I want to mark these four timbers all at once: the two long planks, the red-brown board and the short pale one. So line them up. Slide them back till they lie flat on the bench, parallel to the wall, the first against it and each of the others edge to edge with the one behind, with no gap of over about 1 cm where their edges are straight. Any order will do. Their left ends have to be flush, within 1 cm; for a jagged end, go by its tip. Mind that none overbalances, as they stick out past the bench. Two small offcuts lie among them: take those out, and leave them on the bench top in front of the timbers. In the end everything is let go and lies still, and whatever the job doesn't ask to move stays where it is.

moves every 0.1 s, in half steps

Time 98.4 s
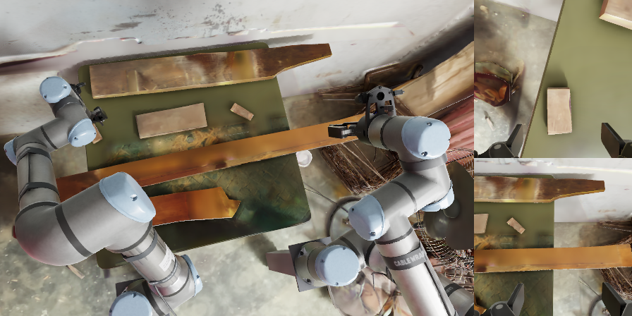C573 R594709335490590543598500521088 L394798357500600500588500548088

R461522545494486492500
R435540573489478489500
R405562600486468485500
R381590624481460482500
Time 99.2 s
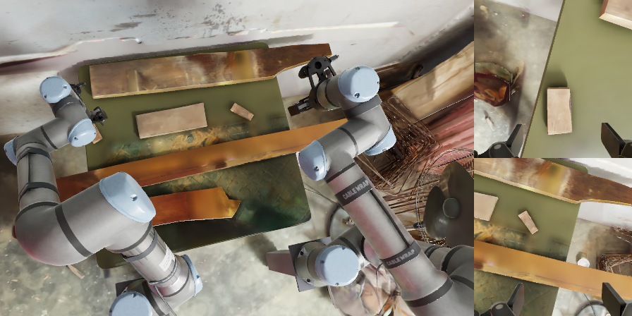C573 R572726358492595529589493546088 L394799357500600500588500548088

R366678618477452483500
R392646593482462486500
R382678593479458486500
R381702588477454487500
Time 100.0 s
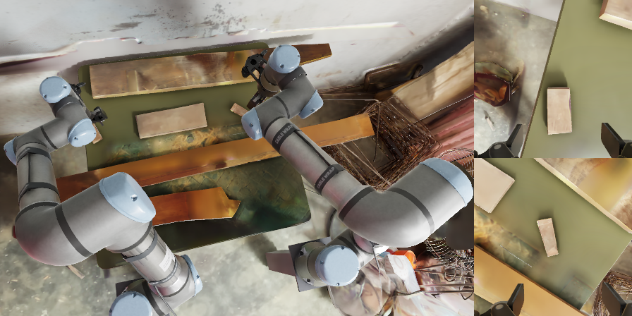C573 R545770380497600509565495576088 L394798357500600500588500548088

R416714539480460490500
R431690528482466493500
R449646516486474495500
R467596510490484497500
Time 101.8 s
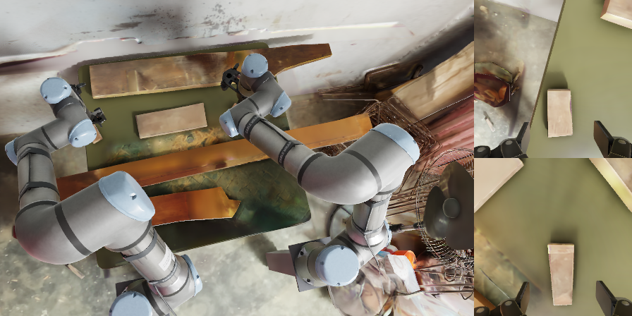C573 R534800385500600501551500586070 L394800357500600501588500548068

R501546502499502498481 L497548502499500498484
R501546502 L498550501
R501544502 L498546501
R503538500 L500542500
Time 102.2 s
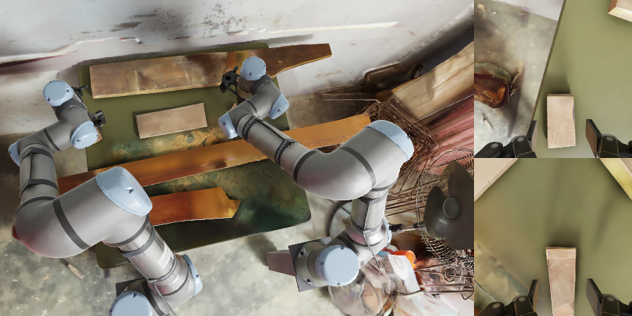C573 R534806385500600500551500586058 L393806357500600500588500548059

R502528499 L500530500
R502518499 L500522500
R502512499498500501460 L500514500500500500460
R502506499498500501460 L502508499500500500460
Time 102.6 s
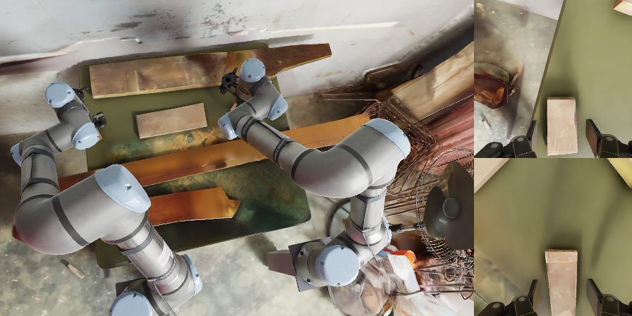C573 R534808385500600500551500586058 L393808357500600500588500548059

R502504499498500501460 L502506499500500500460
L502504499
R502500499500500500460 L500504500498500501460
R502500499500500500468 L500502500498500501468
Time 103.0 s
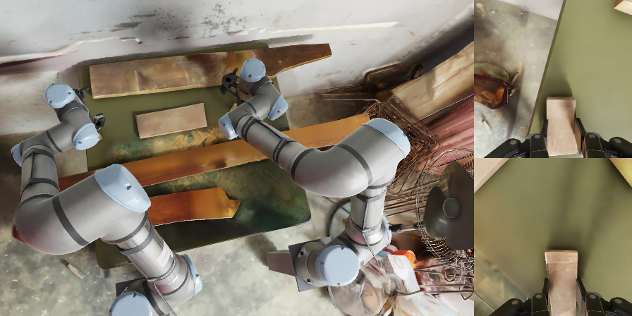C573 R534809385500600500551500586032 L393808357500600500588500548033

R502500499500500500468 L500502500498500501468
R502500499500500500468 L500502500500500500468
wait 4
R502460499 L502464499
R502422499 L502424499
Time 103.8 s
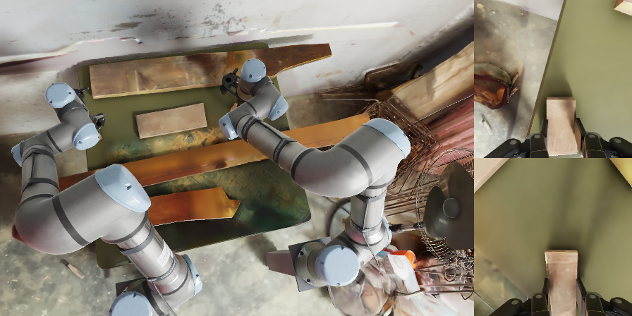C573 R534809385500600500551501586032 L393808358500600500588500548033

R518388474 L511390469
R531362451 L517362444
R534380446 L521380439
R534404446 L521406439
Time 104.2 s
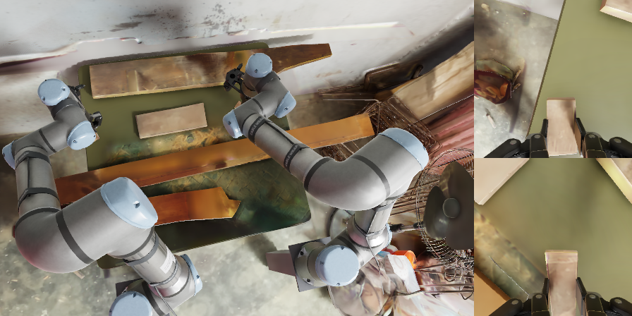C573 R537794381500600499551501586032 L395794352500600500588500548033

R521438461 L516438458
R512462476 L509462473
R505478486 L505478486
R502488493 L502488493
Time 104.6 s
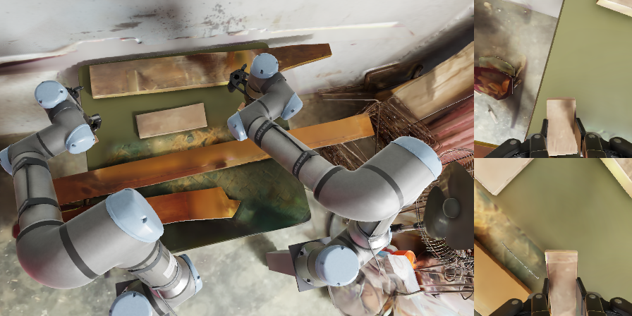C573 R539789377500600499551501586032 L396789348500600500588500548033

R500492497 L500492497
R499494498 L500494500
L500496500
hold
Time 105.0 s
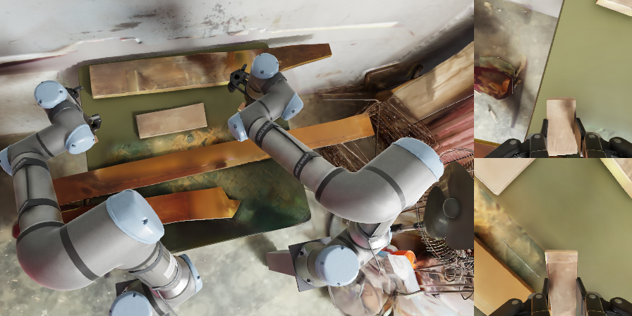C573 R539788377500600500551500586032 L397788348500600500588500548033

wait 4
R504500495500502500490
R513498475500508500490
R529496445500520500490
R549492409500532500490
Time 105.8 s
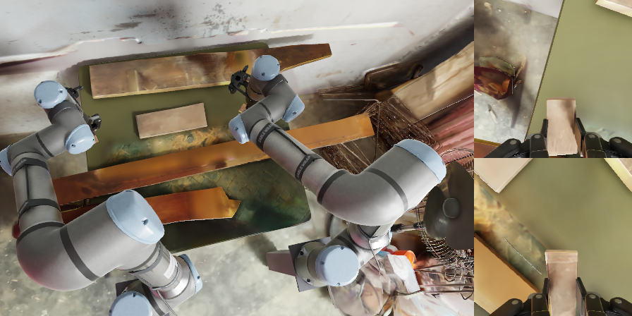C573 R541788374500600500554500584032 L397788348500600500588500548033

R569492374500544500490
R591498342500554500490
R608506316500564500490
R622518298500570500490
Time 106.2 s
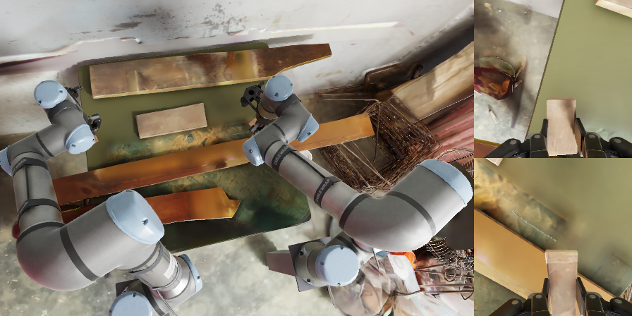C573 R551787357500600500571500571032 L396788348500600500588500548033

R632532288500574500490
R638546288500574500490
R638558296500572500490
R632564311500566500490
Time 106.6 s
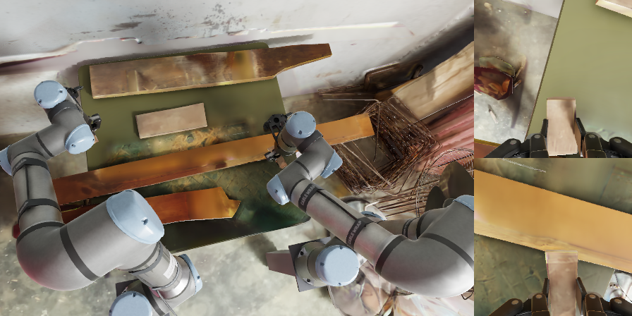C573 R567791331500600500589500546032 L396788348500600500588500548033

R619566333500560500490
R601560362500550500490
R573548398500536500490
R548534435500524500490
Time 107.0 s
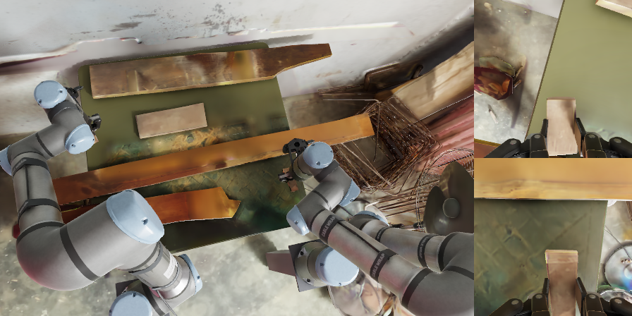C573 R579798314500600500597500526032 L396788348500600500588500548033

R528520461500514500490
R515512481500508500490
R507506490
R504504495
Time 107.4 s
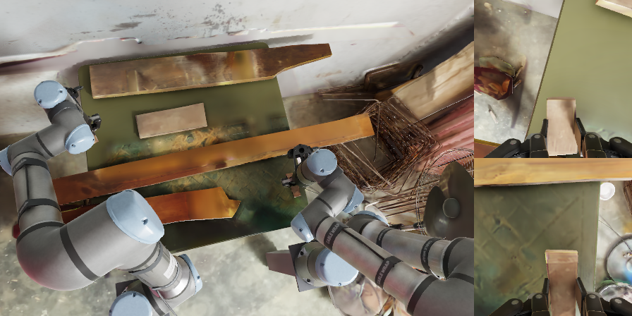C573 R582800311500600500598500521032 L396788348500600500588500548033

hold
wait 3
L500498497
L501496492498504501490
L499494483497508500490
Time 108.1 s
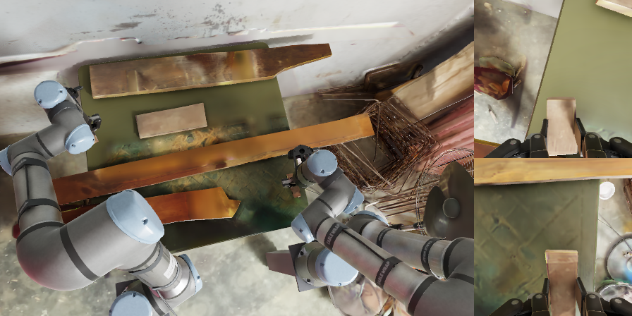C573 R582801310500600500598500521032 L397788348500600500588500548033

L500488470497516500490
L499484456497522500490
L499480443497530500490
L501478429497536500490
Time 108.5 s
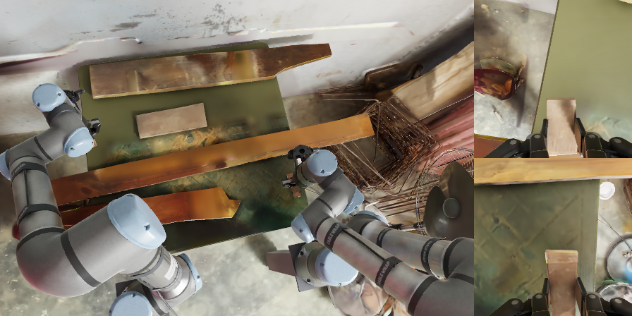C573 R582801310500600500598500521032 L396787344500600499591500542033

L502476418497542500490
L505476408497548500490
L508476398497554500490
L512476390496558498490
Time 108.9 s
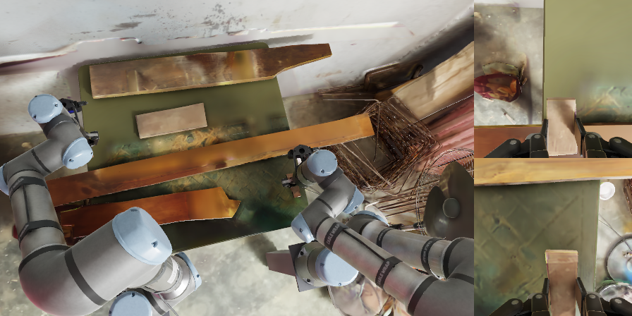C573 R582800310500600500598500521032 L397784333500600498598500521033

L516478382496562498490
L519480377496566498490
L524482371495570496490
L529486367495572496490
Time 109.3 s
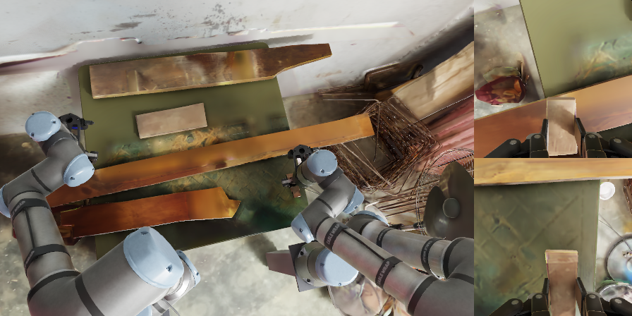C573 R582800310500600500598500521032 L399781318500600496600499494033

L532492364495574496490
L537496364495576496490
L542502364494576495490
L546506366495576494490
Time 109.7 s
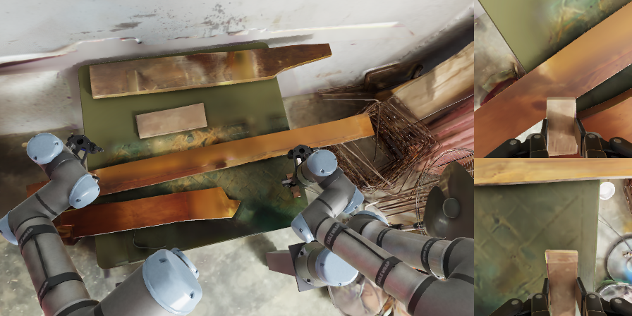C573 R582800310500600500598500521032 L403781304500600494594498467033

L550512368494576492490
L553516371494576492490
L555522377494576492490
L556526382496574491490
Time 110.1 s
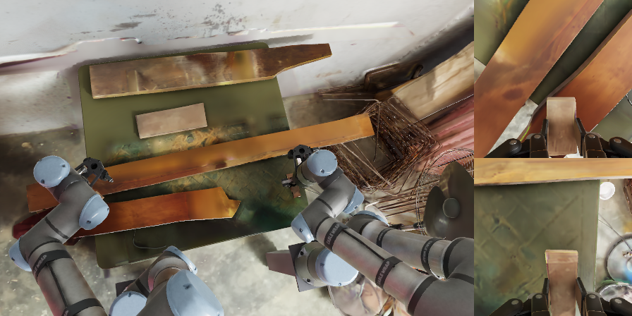C573 R582800310500600500598500521032 L409782287501600491577493436033

L556528389496572491490
L554532396497568492490
L554534403497564492490
L552534410497560492490
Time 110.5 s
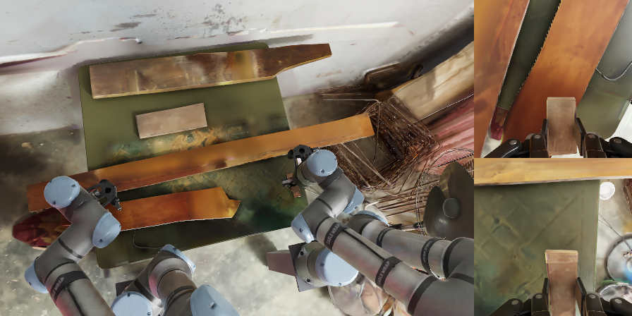C573 R582800310500600500598500521032 L415785275502599489558490419033

L549536419497556492490
L545534428497552492490
L541532438497546492490
L537530446498540494490
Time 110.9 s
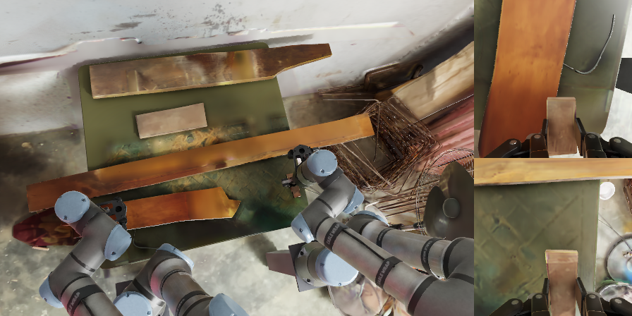C573 R582800310500600500598500521032 L421790265502599487535487407033

L532526456498534494490
L526522465499526496490
L518516474499518496490
L511510484500512497490
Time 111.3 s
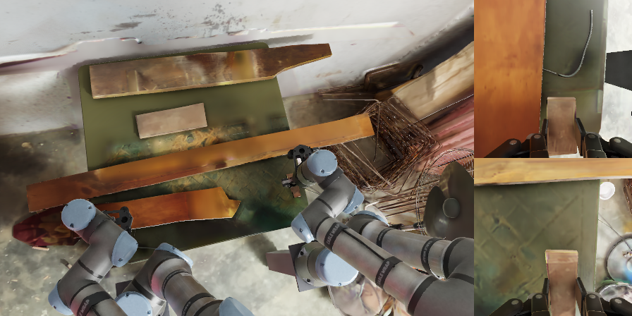C573 R582800310500600500598500521032 L425792261503599487523486404033

L505506491499506498490
L504502495
L503502498
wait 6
L501508492
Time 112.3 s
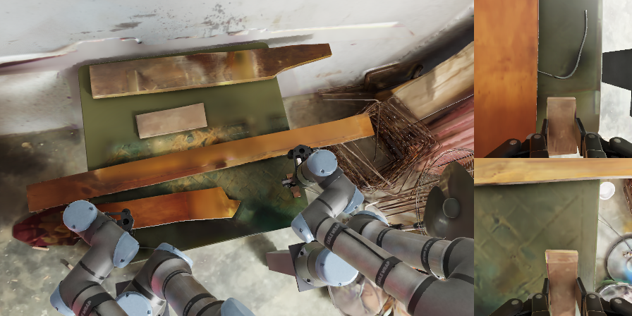C573 R582800310500600500598500521032 L426793260503599486521486403033

L505514484
L508522474
L510526470
L510526470
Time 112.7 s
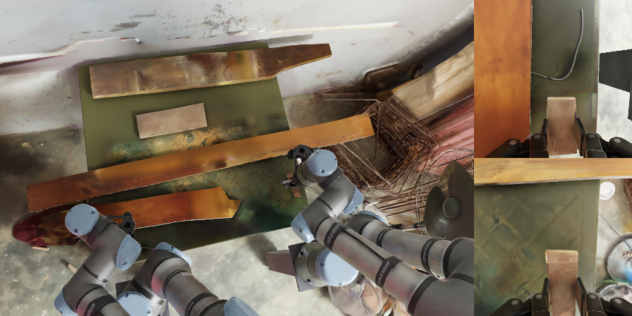C573 R582800310500600500598500521032 L427795257503599486521486403033

L509530473
L508532474
R500510500 L505538481
R500522500 L503540485
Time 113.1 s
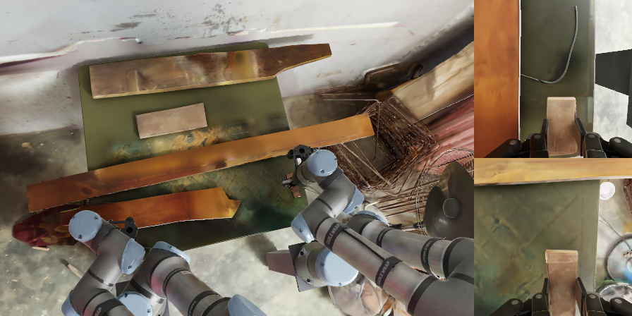C573 R582801310500600500598500521032 L428799254503599486521486403033

R501534502 L501542492
R501542502 L501544494
R501540502 L500540497
R501538502 L499536498
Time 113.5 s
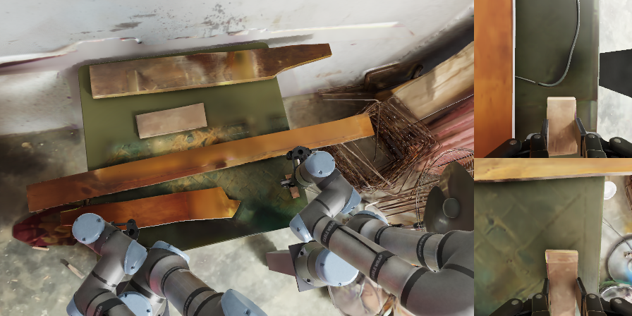C573 R582805311500600500598500521032 L428804253503599486521486403033

R500526500500500500516 L500526500500500500516
R500518500500500500516 L500518500500500500516
R500510500500500500516 L500510500500500500516
R500504500500500500516 L500504500500500500516
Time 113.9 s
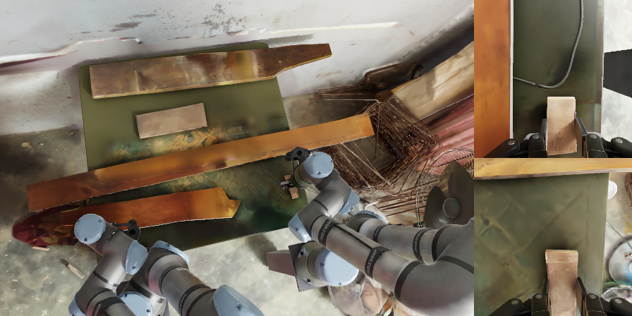C573 R582808311500600500598500521040 L428807253503599486521486403042

R500502500500500500516 L498502501500500500513
hold
hold
hold
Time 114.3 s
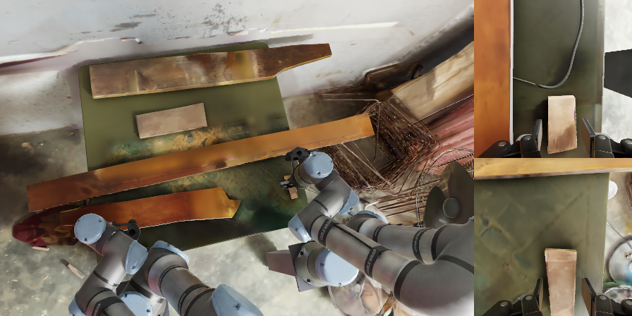C573 R582808311500600500598500521048 L428807253503599486521486403049

hold
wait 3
R500460500 L500460500
R500422500 L500422500
R482388526500500500540 L469388506
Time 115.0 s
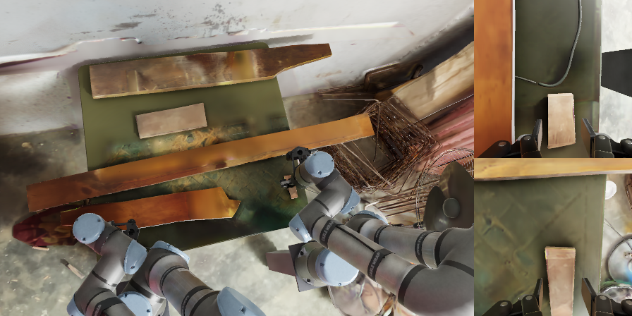C573 R582806311500600500598500521048 L428805253503599486521486403049

R466368551500500500540 L441368512
R464384555500500500540 L436386511
R467406553500500500540 L440408511
R478438537500500500529 L458440507
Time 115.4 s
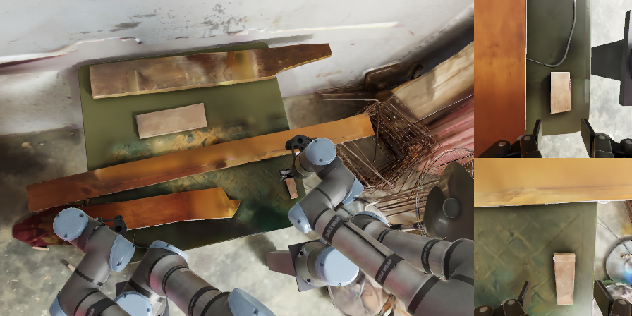C573 R578791316500600499598500521081 L421790255503599486521486403049

R487464523501500502514 L475466504
R493480513 L487482503
R496490505 L494492499
R498496504 L497496500
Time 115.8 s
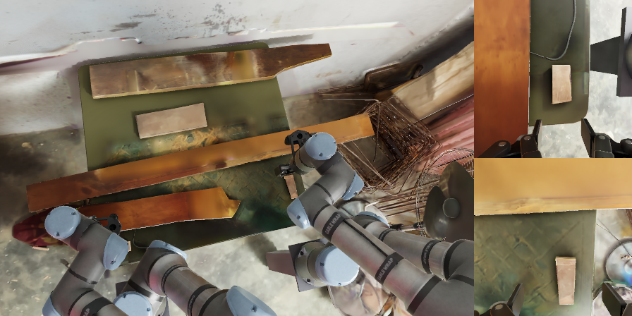C573 R577788318500600500598500521088 L418786255503599486521486403049

hold
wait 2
R495496506
R481488525
R461478550
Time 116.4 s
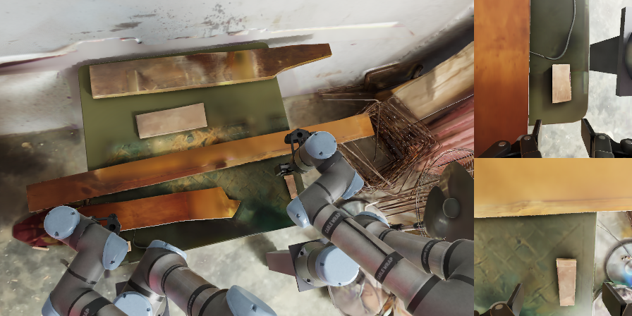C573 R576787320499600500598501521088 L418786255503599486521486403049

R436468584
R410460619
R387458655
R367464685
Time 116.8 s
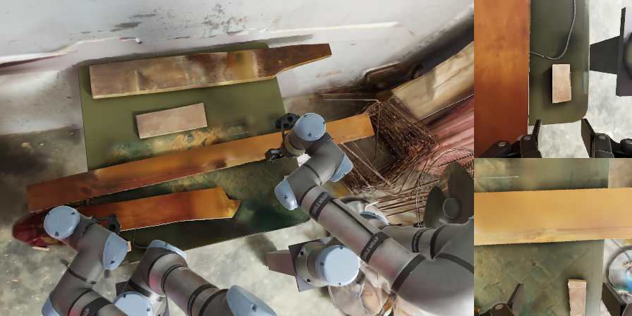C573 R566782333499600500598501521088 L418786255503599486521486403049

R352476712
R384488667
R378504679
R374522690499498498500
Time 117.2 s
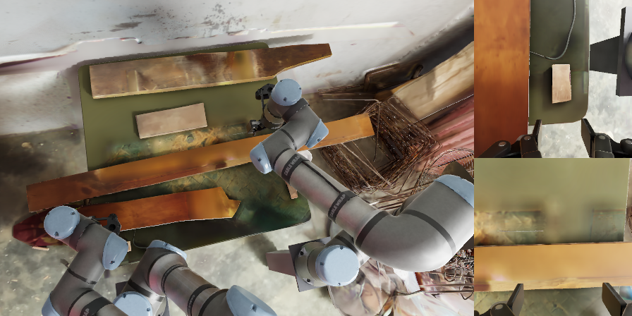C573 R550779356499600500598501521088 L418786255503599486521486403049

R365540712
R394538667
R395554672
R399570671
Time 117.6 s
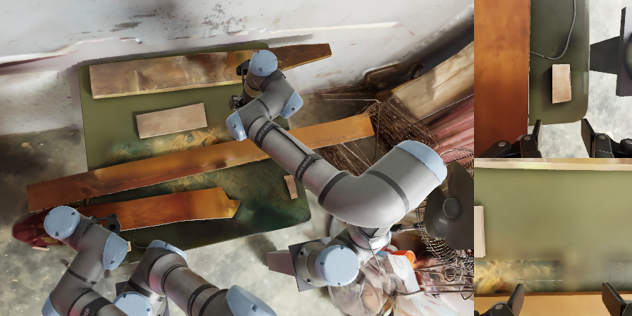C573 R535783378500600500598500522088 L418786255503599486521486403049

R400584675
R405594669
R419596650
R435586623
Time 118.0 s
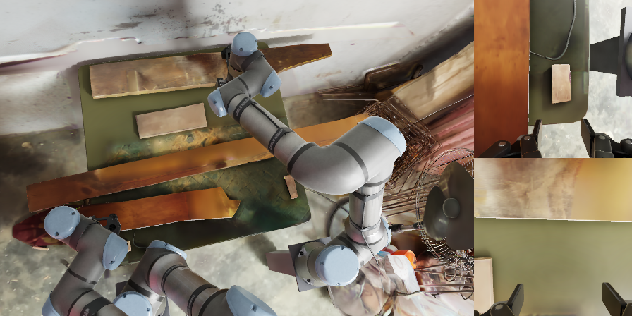C573 R524793399500600500598500522088 L418786255503599486521486403049

R454568588
R473548556
R486530531
R494518515
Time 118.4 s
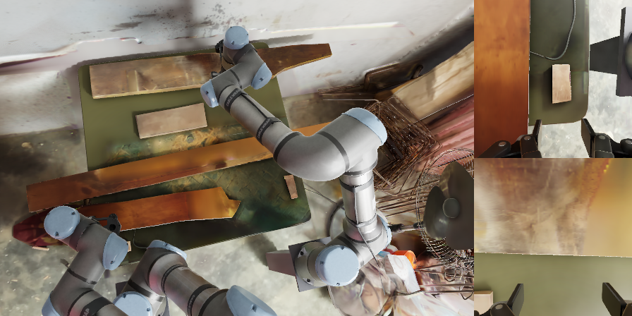C573 R520799407500600500598500522088 L418786255503599486521486403049

R498510507
R498508501
R500506500
hold
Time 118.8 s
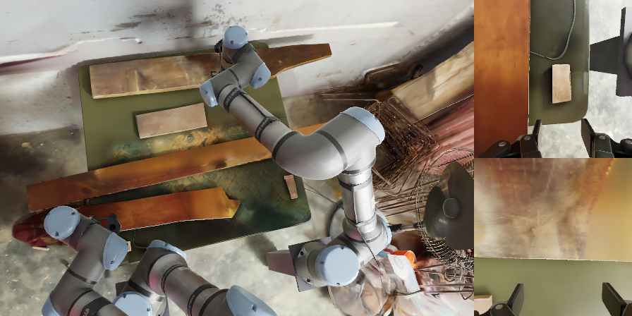C573 R519800408500600500598500522088 L418786255503599486521486403049

hold
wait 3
L485502507503500500500
L444508523507498500500
L388518541514496502500
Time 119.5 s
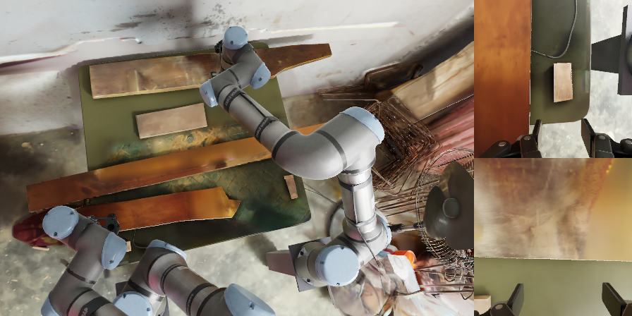C573 R519801408500600500598500522088 L416787256503599487521487403049

L329532553520494503500
R498496501 L291548552522494506500
R498496501 L283558543522494506500
L315556528518496507500
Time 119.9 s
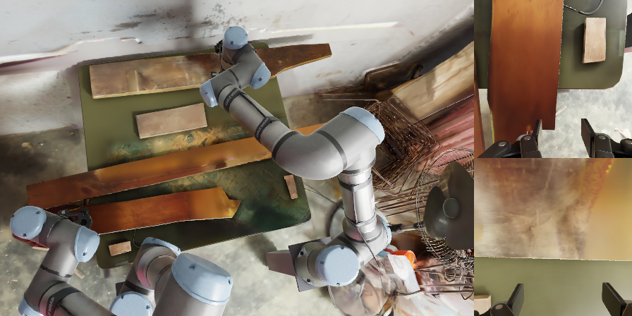C573 R519801408500600500598500522088 L394791262502600495524495403049

L369542517514496505500
L420526508508498504500
L457514503
L478506501
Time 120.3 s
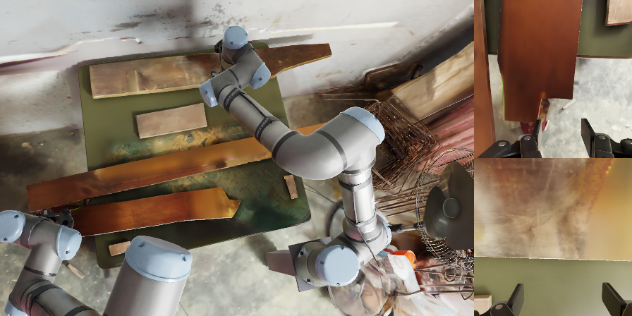C573 R519800408500600500598500522088 L383795264500600499525499403049

L488502501
L493500500
hold
hold
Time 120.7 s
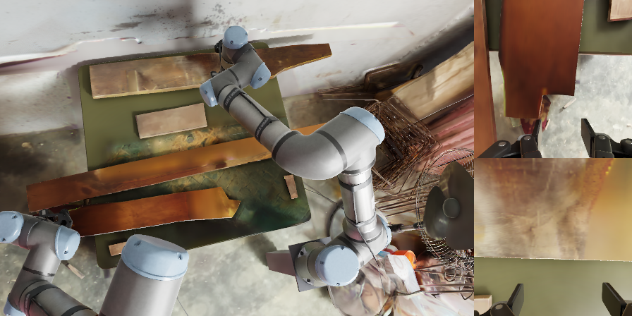C573 R519800408500600500598500522088 L381796264500600500525500403049

hold
hold
hold
R502512499 L503508500500500500463
R500524500 L503516500500500500463
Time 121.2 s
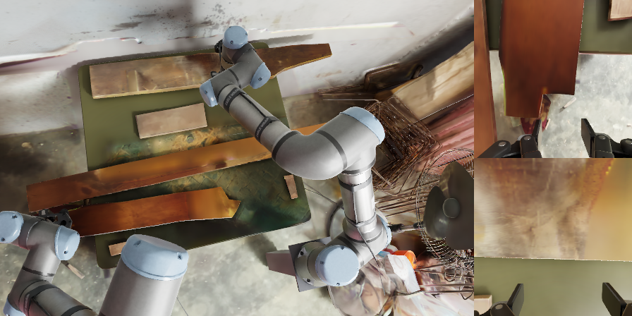C573 R519800408500600500598500522088 L381796264500600500525500403049

R500536500 L502526499500500500463
R500548500 L504532499
R500552500 L504536499499500498476
R500552500 L504534499499500498490
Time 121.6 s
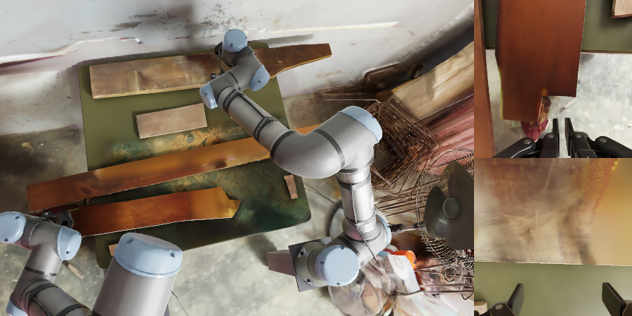C573 R519805408500600500598500522088 L381799264500600500525500403011

R500546503 L503536498
R499540508 L503536498
R499530511 L504536499
R498522514 L507536500
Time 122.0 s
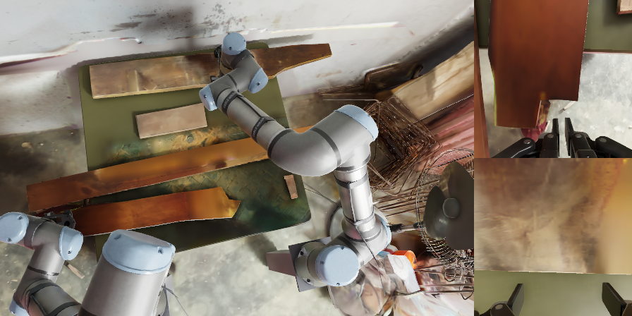C573 R519809409500600500598500522088 L381803264500600500525500403011

R498512517503500500500 L517528502
R497508520 L528524504
R497506520 L538516506
R499504521 L544510509497500500500
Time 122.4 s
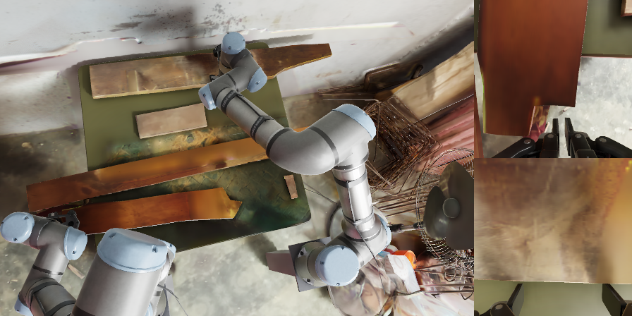C573 R518810410500600500598500522088 L383806264500600500525500403011

R499504521 L550506509
R499504521 L550504509496500498500
R500504520 L553502510
R499504521 L553502510496500498500
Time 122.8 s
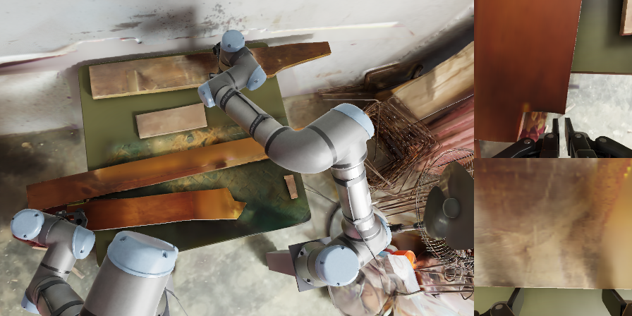C573 R518810413500600501598500522088 L389806265500600498525498403011

R499504521 L553502510
R499504521 L550502509496500498500
R499504521503500500500 L550502509
R500504520 L550502509496500498500
